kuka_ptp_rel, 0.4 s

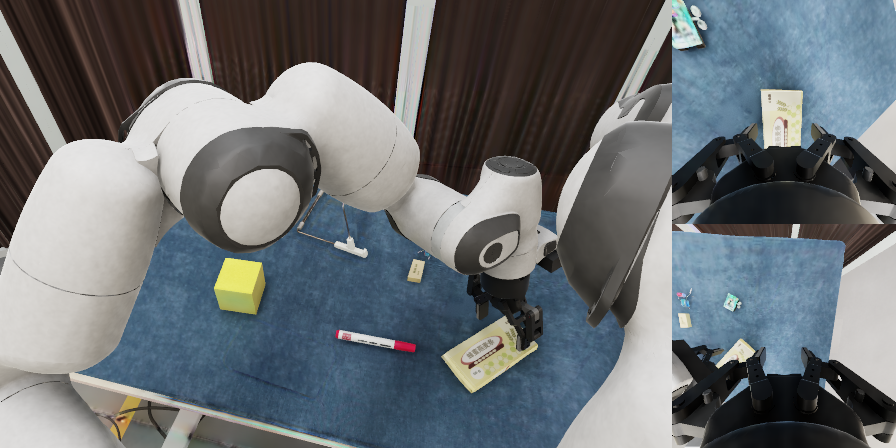R joints 7 9 -24 -124 5 132 -68, 531 -410 201, 0 1 -100, 4 -100 -1, 55. L joints -26 39 -21 -104 -4 142 -43, 430 -241 56, -18 -20 -96, -64 -72 26, 85. Camera -99 -95 872, 63 18 -75, 28 -96 0

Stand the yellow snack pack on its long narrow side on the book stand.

R: PTP_REL {A1 0.00, A2 -0.16, A3 0.02, A4 0.00, A5 0.00, A6 -0.05, A7 0.00}
R: GRIP(55.6)
L: PTP_REL {A1 -0.61, A2 3.32, A3 0.63, A4 0.59, A5 0.66, A6 2.66, A7 0.20}
